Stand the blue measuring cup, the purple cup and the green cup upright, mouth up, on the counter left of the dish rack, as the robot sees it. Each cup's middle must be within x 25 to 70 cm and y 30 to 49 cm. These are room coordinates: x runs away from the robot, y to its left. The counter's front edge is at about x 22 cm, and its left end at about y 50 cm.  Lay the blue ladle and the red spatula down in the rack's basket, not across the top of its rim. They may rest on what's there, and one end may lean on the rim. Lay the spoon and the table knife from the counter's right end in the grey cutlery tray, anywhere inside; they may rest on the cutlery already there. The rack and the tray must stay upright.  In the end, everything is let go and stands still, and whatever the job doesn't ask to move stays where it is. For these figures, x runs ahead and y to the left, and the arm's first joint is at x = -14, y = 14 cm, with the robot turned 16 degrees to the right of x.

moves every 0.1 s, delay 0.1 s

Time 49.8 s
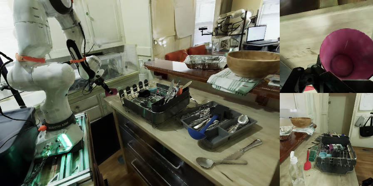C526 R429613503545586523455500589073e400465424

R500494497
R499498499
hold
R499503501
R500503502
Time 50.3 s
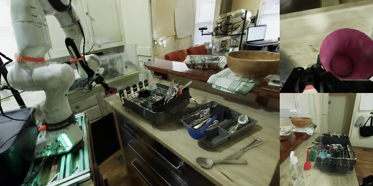C526 R429611502544587523453500588073e401463421

R500503502
R501503502
R501503502
R501503502
R501503502
R501502502
R501501503
R501500503
R501500502
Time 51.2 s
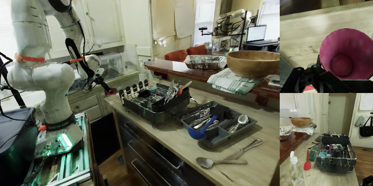C526 R429612502544587523453501588073e401463421

hold
hold
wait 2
R500499501499501504490
R499499501497501507490
R498499503493500515490
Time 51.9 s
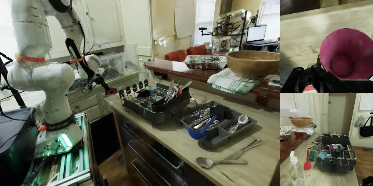C526 R429612503544587522455500589073e401464422

R498498505492500519490
R499497505493499517490
R500497506493498517490
R498497504494498516490
R497497505491498520490
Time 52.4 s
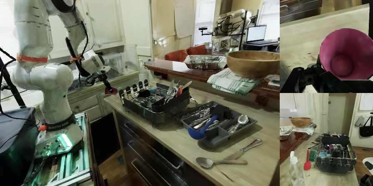C526 R429612504524596512457500591073e406464421

R498498503492498517490
R498498504489499522490
R497498505486499527490
R496499508483500533490
R497499512483500536490
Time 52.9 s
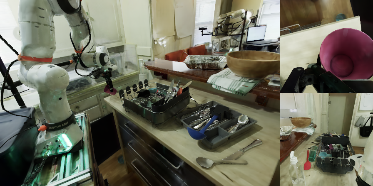C526 R427610504496600499459499591073e413466421

R497504513484500536490
R497510513484499536490
R496517511486499532490
R496521510488499529490
R496522508490499523490
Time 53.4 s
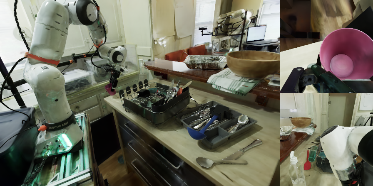C526 R427611506452586479460500592073e429478429

R497520506492499518490
R498517505494499512490
R498514504496499508490
R498508502497499505490
R498505501498499503490
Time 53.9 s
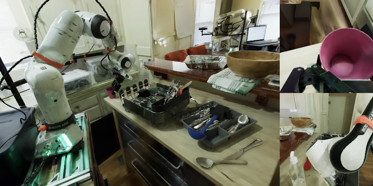C526 R426617507440576475460499592073e438490435

R498505500498499502514
R498505500498499501511
R499505499498499501511
R499505498498499501506
R500503498
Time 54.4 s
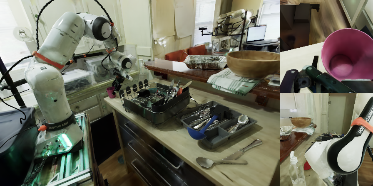C526 R425619508438574474460499592084e439492436

R501501498
R502499498
R502498498
R502499498
R502499498
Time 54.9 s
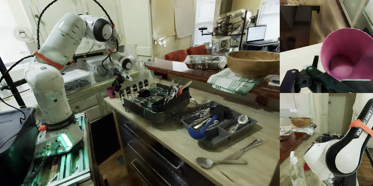C526 R425619508438573473460500591083e439493437

R502500497
R501499498
R501499498
R501498498
R501498498
R501498498
R500498498
R500499498
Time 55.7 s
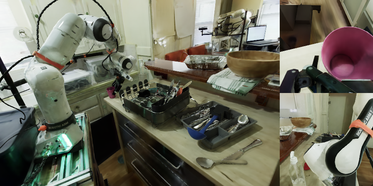C526 R426619508438574473459500591083e439493437

hold
R499500498
R499501498
R499501498
hold
hold
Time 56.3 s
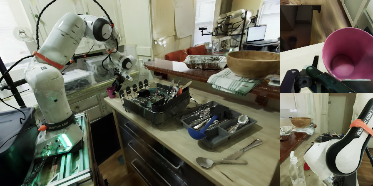C526 R426619508438574472459500591083e439493437

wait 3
R508497504
R515494508
R526485513501501498500
R535476517502501497500
R534458516504500491500
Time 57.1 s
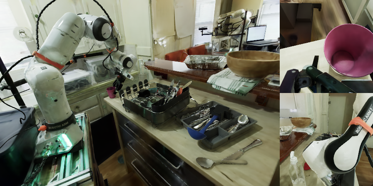C526 R431616509440576473459500591083e438490436

R530444513507500486500
R537434503509497481500
R546430493510495478500
R560439481511493477500
R569449474512491479500
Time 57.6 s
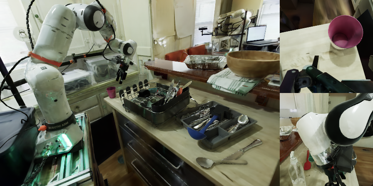C526 R447593512460589479454500589083e432479428

R574462466512489481500
R576472462512489483500
R575483456512489484484
R573490453511489485484
R569497449511489487473
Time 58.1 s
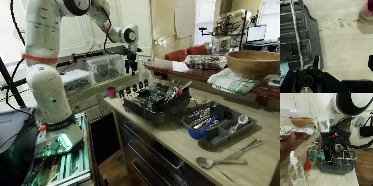C526 R477580498484598489443500582072e426467414

R565502448510489489482
R556507453509490490478
R548509459508492491487
R534518472506494493488
R524526482505495495494
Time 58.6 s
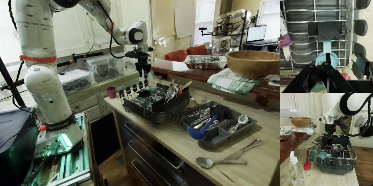C526 R499582479497600497435500576043e425462406

R513527493503496497500
R507527500502497498500
R505520505
R505514508
R506509508
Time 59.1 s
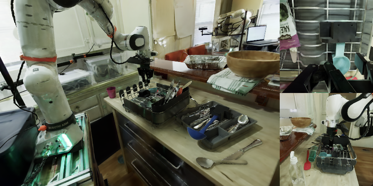C526 R501588475499600498433501574041e426463405

R506507508
R506506508
R506506508
R505506507
R504505506
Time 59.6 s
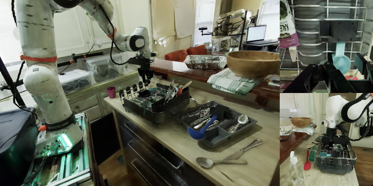C526 R502589476500600499432501574041e427463405

R503503505
R502500504
R502499502
R501498500
hold
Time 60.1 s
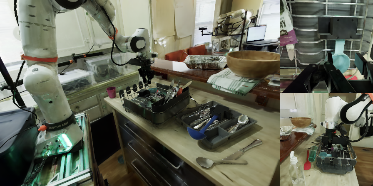C526 R503590477500600500432500573041e428464406

hold
hold
R498500499
R498500499
R498500499
R499500499
R499500498
R499500498
R499500498
R499500498
R499500498
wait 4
R499508500
R499516501
R498529502500501500500
R499539504
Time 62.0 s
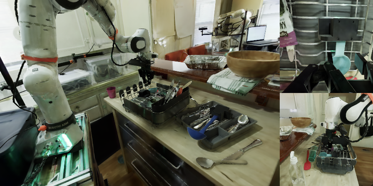C526 R502592476499600499432500573041e430465407

R501543505502502499500
R502544506502503498500
R504536506502503498500
R504529505501503498500
R505517505501503497500
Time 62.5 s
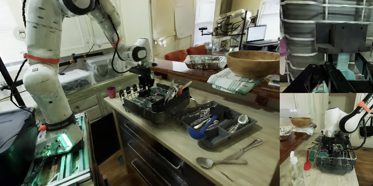C526 R501605476497600499431499573041e435469410

R505509506502503497500
R505503507502503497460
R505501507502503497460
R504501506501503497461
R504501506501503497470
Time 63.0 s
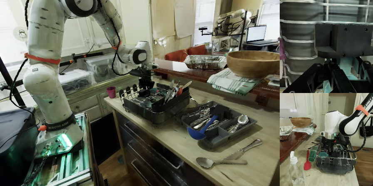C526 R501608477498600499431499573024e436470411

R503502504501503498476
R503502503501502499477
R502502502501501499477
R501502501
R500502500
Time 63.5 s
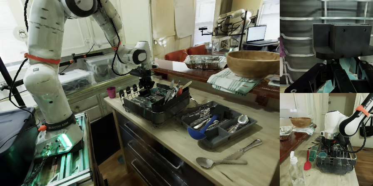C526 R502608477500600500433500574023e436470411

R499502500
R499502500
R500494499
R501485497
R501471497
R502456496
R501438495
R499424493
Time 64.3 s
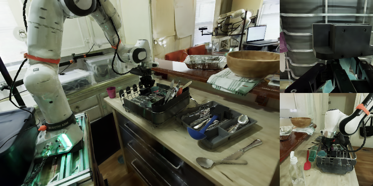C526 R504604478502600501433500575023e434469410

R496423493
R495428494499499503490
R492443494500498503490
R491458495500497504490
R491473496500497504490
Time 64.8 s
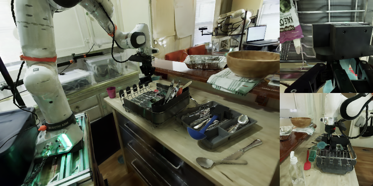C526 R506582477504600500435502576023e426462405

R491483496500497505490
R492488497500497505490
R492489497500497504490
R492489498500497504490
R492489498500497504490
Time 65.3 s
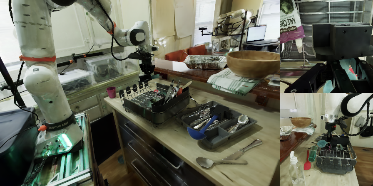C526 R505580476503600500435502576023e424461404

R494489498500497503490
R496490498500498502490
R497494498
R498498499
hold
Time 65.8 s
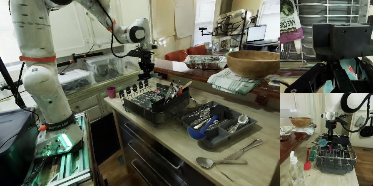C526 R504577476500600500433500575023e423461403

R500503500
R500503500
R500503500
R500503500
R500503500
R500503500
R501502500
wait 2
